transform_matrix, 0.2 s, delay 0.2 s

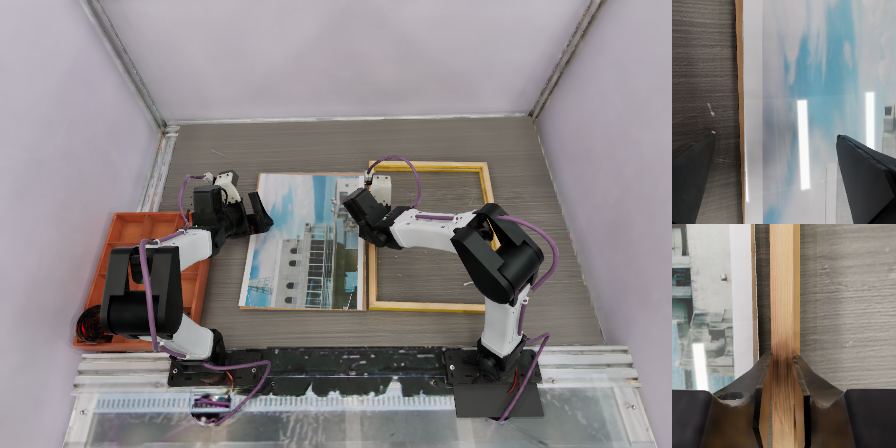R 351 -59 27, 70 -2 -72, -5 -100 -1, 15. L 357 247 43, 69 -29 -66, -4 -93 36, 88. Camera -172 15 954, 50 2 -87, -1 -100 -2
right matrix: 0.717 -0.046 0.695 0.351 -0.042 -0.999 -0.024 -0.059 0.695 -0.012 -0.719 0.027; gripper: 0.015
left matrix: 0.719 -0.042 0.694 0.357 0.221 -0.932 -0.286 0.247 0.659 0.359 -0.661 0.043; gripper: 0.088

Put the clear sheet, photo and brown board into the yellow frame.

right matrix: 0.750 -0.055 0.659 0.341 -0.036 -0.998 -0.043 -0.066 0.660 0.009 -0.751 0.015; gripper: 0.000
left matrix: 0.724 -0.021 0.689 0.355 0.243 -0.928 -0.283 0.246 0.645 0.372 -0.667 0.031
